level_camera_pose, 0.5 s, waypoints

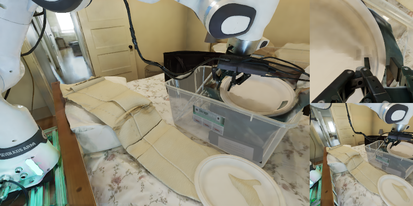R 274 274 569, 0 95 31, -94 -11 33, 37. Camera 560, -2 52 86, 100 4 0
R568568392500595531406489533037

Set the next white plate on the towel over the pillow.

R568569392499595530406489533000
